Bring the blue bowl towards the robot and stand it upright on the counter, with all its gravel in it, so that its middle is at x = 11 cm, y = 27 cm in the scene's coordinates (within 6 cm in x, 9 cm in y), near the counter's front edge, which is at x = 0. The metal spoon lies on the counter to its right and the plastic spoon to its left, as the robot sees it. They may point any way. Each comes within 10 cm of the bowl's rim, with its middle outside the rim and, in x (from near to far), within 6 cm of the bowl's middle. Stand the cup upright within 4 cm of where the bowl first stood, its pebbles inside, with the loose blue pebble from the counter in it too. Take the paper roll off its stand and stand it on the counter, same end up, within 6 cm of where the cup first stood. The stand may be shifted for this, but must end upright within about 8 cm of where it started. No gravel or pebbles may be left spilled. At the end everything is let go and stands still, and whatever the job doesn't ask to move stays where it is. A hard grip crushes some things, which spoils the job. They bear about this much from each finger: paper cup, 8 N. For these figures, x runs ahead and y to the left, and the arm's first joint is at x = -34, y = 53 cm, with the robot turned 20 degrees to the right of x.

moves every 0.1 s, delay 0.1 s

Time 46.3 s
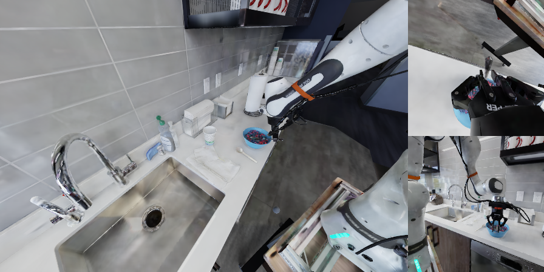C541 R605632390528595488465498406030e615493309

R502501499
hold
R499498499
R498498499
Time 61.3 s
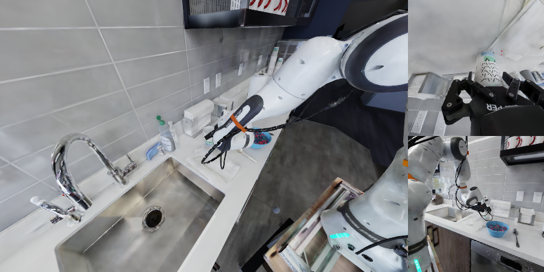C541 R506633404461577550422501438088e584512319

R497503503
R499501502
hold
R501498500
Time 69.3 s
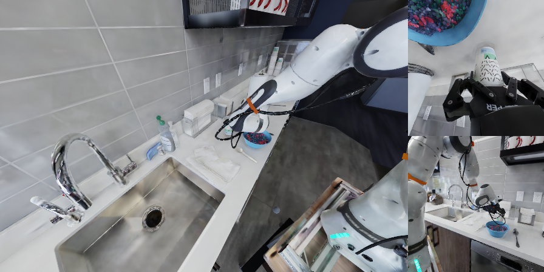C541 R540628429474578557409501458080e595508325

R500512496
R500510497
R499506497
R498503497
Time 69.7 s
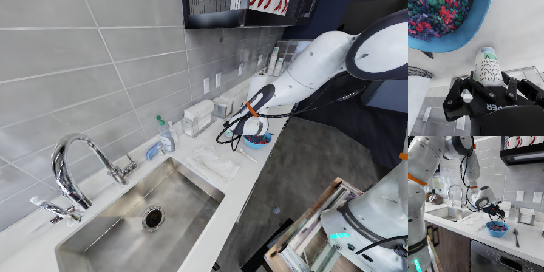C541 R541631428474578557409501458080e595510327

R499503496
R499503496
R499502497
R499502497
R500502496
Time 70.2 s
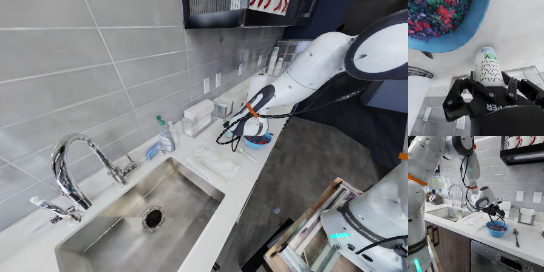C541 R540631428474577558409501458080e595510327

R500502496
R501502496
R500501498
hold
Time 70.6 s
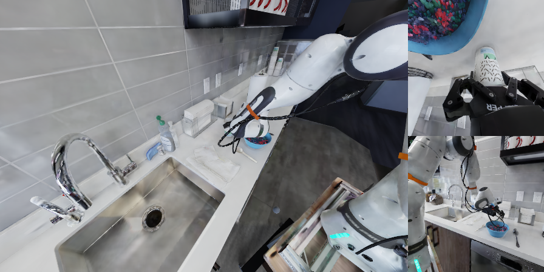C541 R540632428473577559409500459080e595510328

hold
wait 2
R500499500500500500509
R500499500500500500509
R500499500500500500507
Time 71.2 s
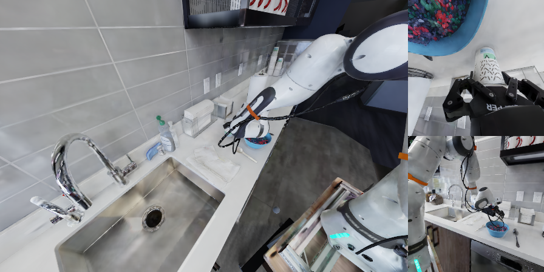C541 R540632427474577558409500459085e595510328

R500499500
R502494496
R503490493
R507479485
R511469477
R514460470
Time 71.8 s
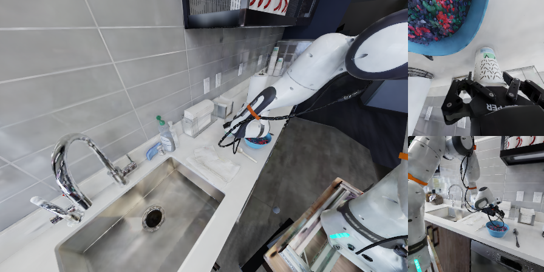C541 R541631427473577559409500459088e596509326

R516455465
R520454470
R523455475498502500500
R528456494496505503500
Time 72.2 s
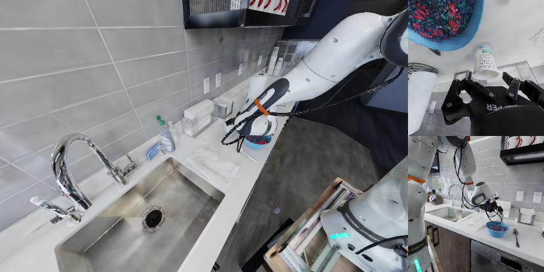C541 R544620421473575560408500460088e600502318

R531457509495507506500
R537455527494509508500
R542453539494512510500
R543451548494514509500
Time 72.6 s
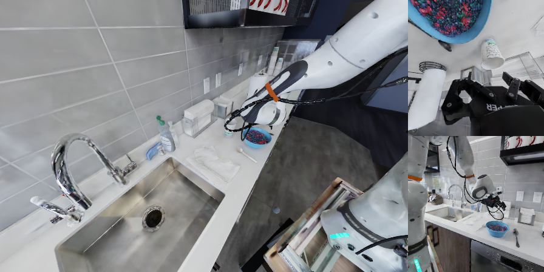C541 R553608425474576560406494467088e606496311

R540449552495515508500
R537449553496516505500
R534449553497516504500
R533450554499516501500
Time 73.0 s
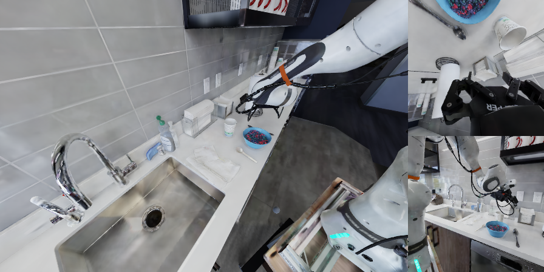C541 R568594441479577560402487483088e611494309

R533450556501516499500
R534450559503517496500
R533451561504518494500
R533451563507520492500
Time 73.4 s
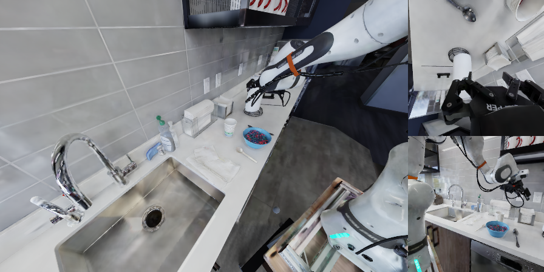C541 R583578457491576564401487502088e610495311

R532451564508521490500
R531450565512522489500
R530449565514522487500
R526452560516521487500
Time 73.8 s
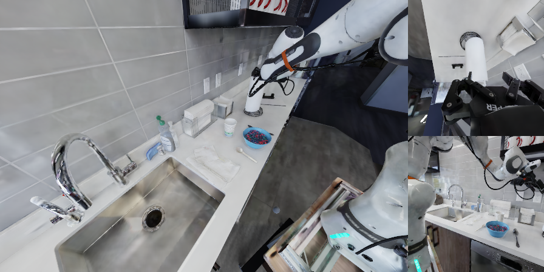C541 R597565474511571570403493522088e601501316

R522455555516519487500
R515461546514516489500
R509465539512513490500
R503472530509510492500
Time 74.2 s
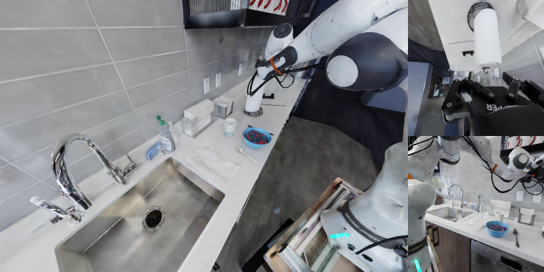C541 R606557485528561574407497538088e592508322

R500477523507507494500
R496483516505504496500
R492486510503501497500
R490488507
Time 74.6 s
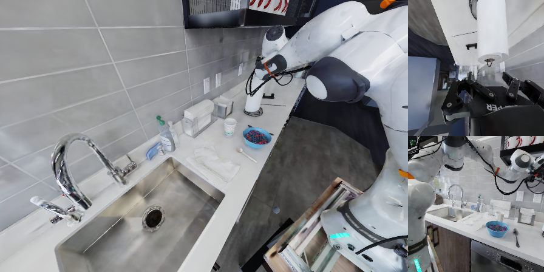C541 R609553491537555575410499545088e587515326

R489489504
R489490503
R489491503
R490492502
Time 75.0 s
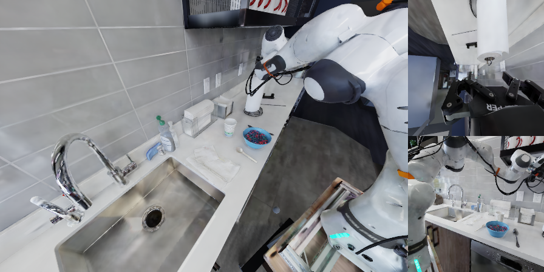C541 R608552492537554576410500545088e587515327

R493495501
R496498500
hold
hold
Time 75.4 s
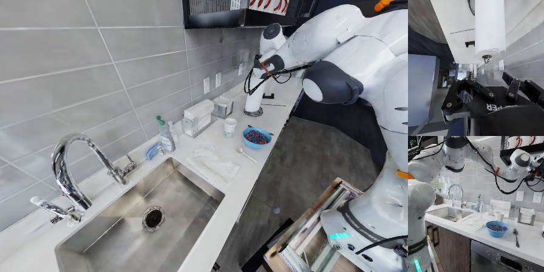C541 R606550493538553576410500544088e587516327

hold
hold
hold
R499506502500502501460
R499511505500504501460
